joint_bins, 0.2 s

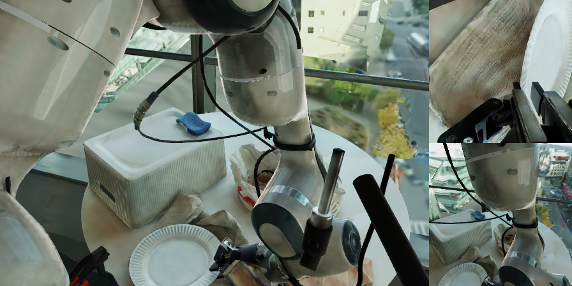R joints -10 41 -16 -131 68 122 -85, 376 -46 55, 1 73 -69, 2 69 73, 18. Camera -61 -297 714, 73 43 -53, 51 -86 0

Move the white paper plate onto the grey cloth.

128 128 128 128 128 128 128 54
